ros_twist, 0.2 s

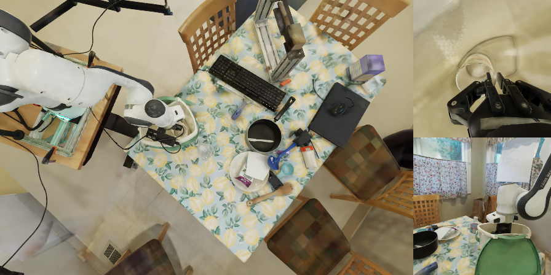R 521 72 94, 0 0 -100, -100 -1 0, 16. Camera 760 -58 1086, -5 14 -99, 94 33 0

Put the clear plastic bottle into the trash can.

twist: {linear: {x: -0.001, y: 0.000, z: 0.023}, angular: {x: -0.01, y: 0.01, z: 0.01}}
gripper: {position: 0.021}
